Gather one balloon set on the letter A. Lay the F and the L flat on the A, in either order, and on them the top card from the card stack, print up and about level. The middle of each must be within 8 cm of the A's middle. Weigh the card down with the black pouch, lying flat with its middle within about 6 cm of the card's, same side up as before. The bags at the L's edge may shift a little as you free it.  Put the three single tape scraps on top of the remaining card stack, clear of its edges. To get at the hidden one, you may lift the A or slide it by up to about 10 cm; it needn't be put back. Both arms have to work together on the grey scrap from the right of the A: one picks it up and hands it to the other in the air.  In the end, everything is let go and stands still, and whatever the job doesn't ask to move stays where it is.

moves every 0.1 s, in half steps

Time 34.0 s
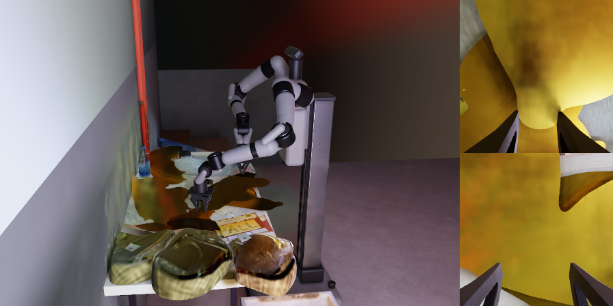C520 R516689697499600501502501400054e511610783 L472710635502600501597498475030e554622629

L500510503499500501490
L500506503
L498502504
L498500504
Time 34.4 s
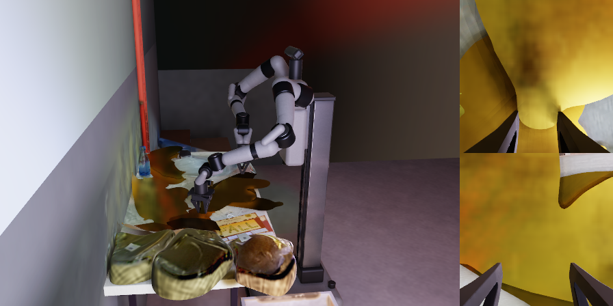C520 R516689697499600501502501400054e511610783 L472711635502600500597498475030e554622629

L497500503
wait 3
L499500501500500500515
L499500501500500500515
L500500500500500500511
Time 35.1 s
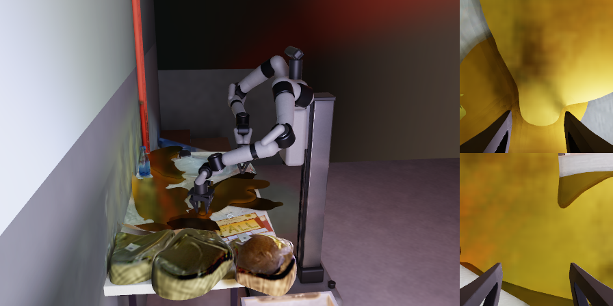C520 R516689697499600501502501400054e511610783 L472711635502600500597499475042e554622629

hold
hold
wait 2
L504460499
L511420498
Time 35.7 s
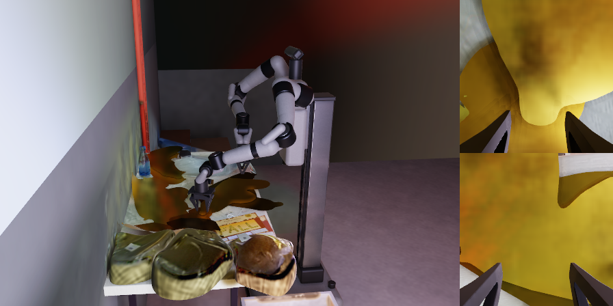C520 R516689697499600501502501400054e511610783 L473708637501600501597499475042e555620627

L535406485499490499496
L555414469497480500500
L577428469496480498493
L581434473497480500495
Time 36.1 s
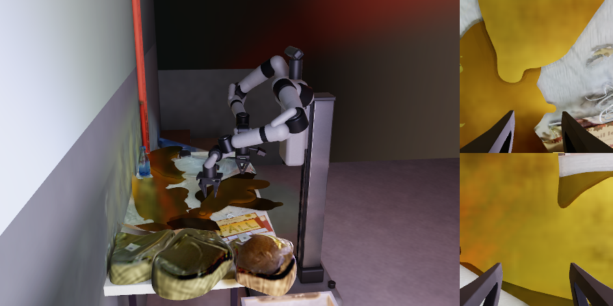C520 R516689697499600501502501400054e511610783 L483691634500600501599500487036e565602620

L578430476499480499493
L577428472497480500500
L570422470497480503494
L572424473499480501500
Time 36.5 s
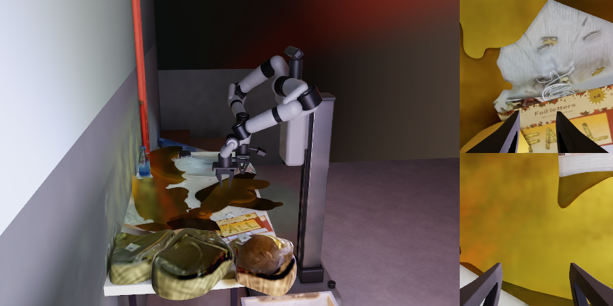C520 R516689697499600501502501400054e511610783 L499678630501600501600499501027e575582620

L541452480497488500500
L511478488
L498496504
L498498504
L498498504
L498498504
L498498504
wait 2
R487500498500502503500e500500500
R455502492497508505500e499504496
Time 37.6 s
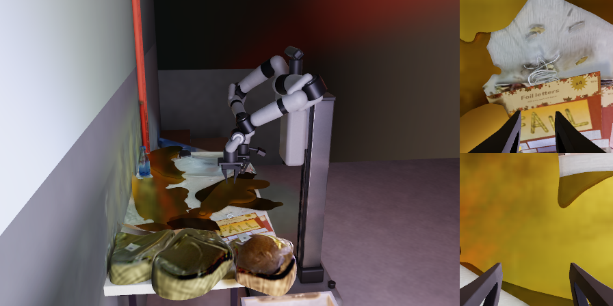C520 R515689697498600501501501400054e511611783 L502673628500600500600500504026e578574622

R407504484497518508500e498510491
R359502481495528512500e496516487
R339502488492532512500e495520486
R328504503491536511500e497522484
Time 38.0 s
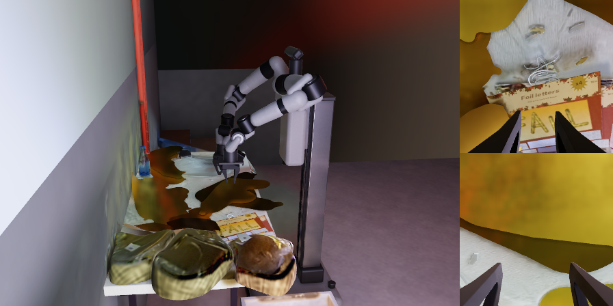C520 R485690696491600500479498402054e510613781 L502673628500600500600500504026e578574622

R320508524492542510500e497524484
R327514547494546505500e498526483
R348522567493546498500e498526483
R374532581493546495500e499526487
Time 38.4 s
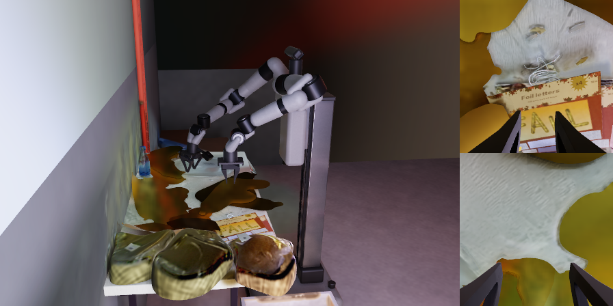C520 R450692708489599500447494416054e510618778 L502673628500600500600500504026e578574622

R403542590493544493500e501524489
R435548583493536490500e501522489
R459546571495530488500e501520489
R477538550495522491500e500516492
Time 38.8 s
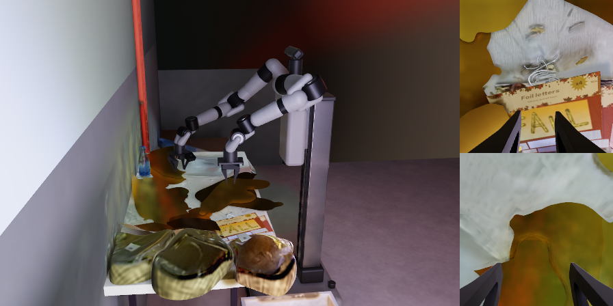C520 R437701727497600500426497433054e510621777 L502673628500600500600500504026e578574622

R490526525496512496500e502510493
R494510503e502506496
R496500493
R496496490
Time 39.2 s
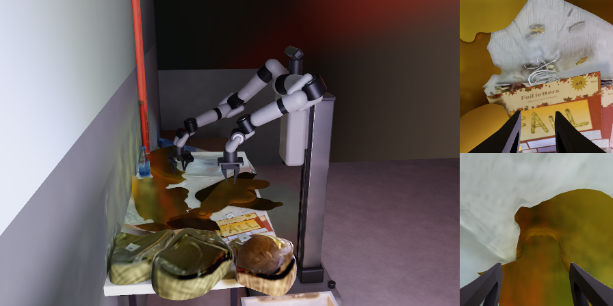C520 R436703729498600499423498436054e510622776 L502673628500600500600500504026e578574622

R497498494
R497498494
R497498494
R497500497
